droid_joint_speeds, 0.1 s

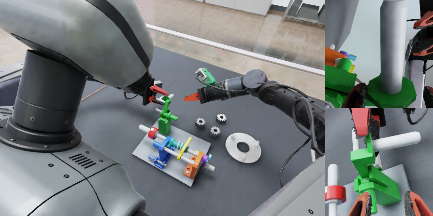R joints 31 148 -92 39 -49 -30, 473 -42 190, -14 81 -56, 87 -17 -47, 22. L joints -12 145 -100 -90 47 12, 450 54 160, -4 -100 2, 33 1 95, 39. Camera 4 -197 696, 57 33 -76, 50 -87 0

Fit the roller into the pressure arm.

[0.09, 0.30, -0.78, 0.62, -0.50, 0.15, 0.75, -0.03, -0.16, -0.12, 0.04, 0.31, -0.01, 0.54]
